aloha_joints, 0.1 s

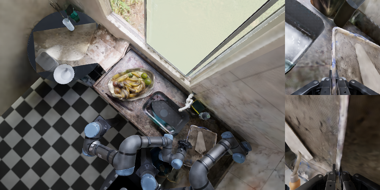R joints -108 -141 -57 -112 86 -48, 530 -642 44, -64 13 -76, 36 -82 -44, 9. L joints -146 -142 -77 -20 121 -80, 472 -389 46, 68 -8 -72, 36 -82 44, 9. Camera 381 89 1382, 10 9 -99, 66 -75 0
[-2.553, -2.475, -1.341, -0.344, 2.119, -1.396, 0.10, -1.881, -2.465, -1.003, -1.950, 1.495, -0.835, 0.10]

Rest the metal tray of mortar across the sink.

[-2.552, -2.465, -1.343, -0.350, 2.118, -1.394, 0.00, -1.881, -2.460, -0.997, -1.959, 1.495, -0.835, 0.00]
